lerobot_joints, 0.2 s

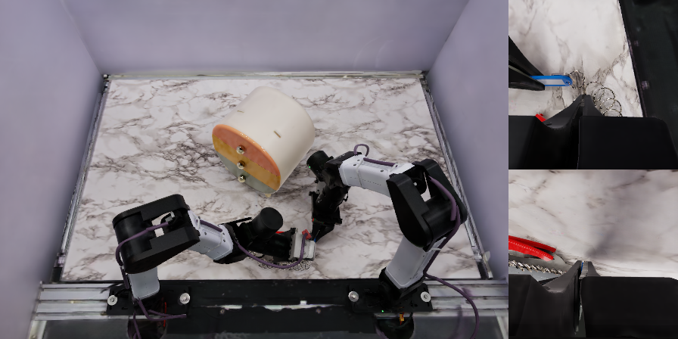R joints 28 101 54 -49 -19 35, 163 -129 18, -26 24 -94, -16 -97 -20, 4. L joints -67 103 34 40 26 20, 105 -96 29, -9 -89 -44, -98 16 -11, 2. Camera -164 38 965, 49 0 -87, -1 -100 0
{"right_j1.pos": 28.1, "right_j2.pos": 101.1, "right_j3.pos": 53.9, "right_j4.pos": -49.3, "right_j5.pos": -18.8, "right_j6.pos": 35.2, "right_grip.pos": 4, "left_j1.pos": -67.1, "left_j2.pos": 102.8, "left_j3.pos": 33.9, "left_j4.pos": 39.6, "left_j5.pos": 26.0, "left_j6.pos": 20.5, "left_grip.pos": 3}

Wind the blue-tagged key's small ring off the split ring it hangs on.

{"right_j1.pos": 28.0, "right_j2.pos": 101.0, "right_j3.pos": 54.1, "right_j4.pos": -49.5, "right_j5.pos": -19.4, "right_j6.pos": 35.4, "right_grip.pos": 0, "left_j1.pos": -67.1, "left_j2.pos": 103.2, "left_j3.pos": 33.9, "left_j4.pos": 39.9, "left_j5.pos": 25.2, "left_j6.pos": 20.5, "left_grip.pos": 0}
